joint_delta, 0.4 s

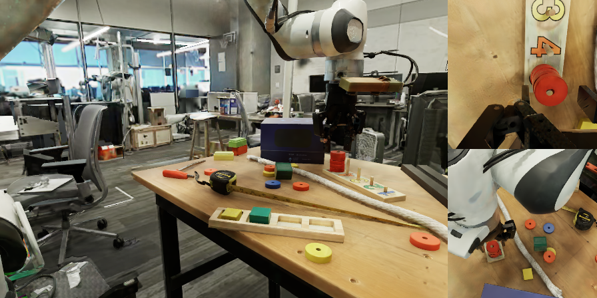R joints 6 43 -1 -71 2 113 -62, 744 62 73, 0 0 -100, -91 42 0, 53. Camera 63 -305 233, 62 75 -21, 77 -64 -2

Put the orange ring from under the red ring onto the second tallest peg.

R499288514186492602455499
